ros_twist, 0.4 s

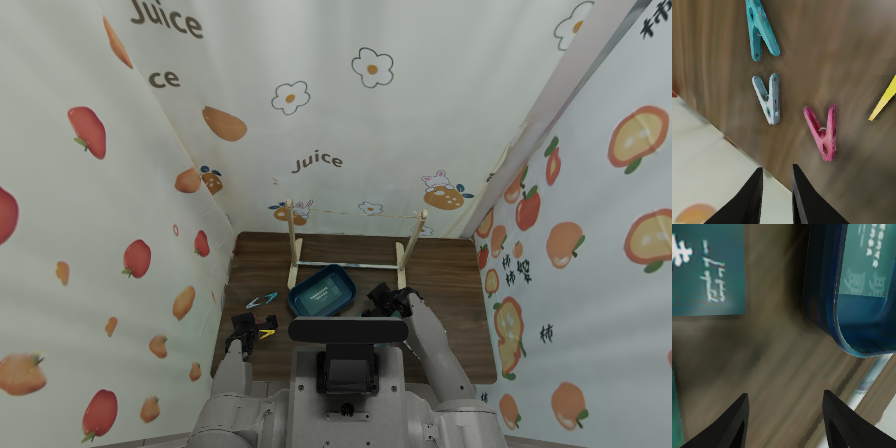R 397 -103 84, 26 41 -87, 66 58 47, 45. L 317 336 93, 56 15 -82, -79 -22 -58, 18. Camera 45 13 1304, 47 2 -88, 2 -100 -1

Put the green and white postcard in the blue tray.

right_twist: {linear: {x: -0.054, y: -0.149, z: -0.038}, angular: {x: -0.13, y: -0.04, z: -0.01}}
right_gripper: {position: 0.046}
left_twist: {linear: {x: 0.000, y: 0.000, z: 0.000}, angular: {x: 0.00, y: 0.00, z: 0.00}}
left_gripper: {position: 0.019}
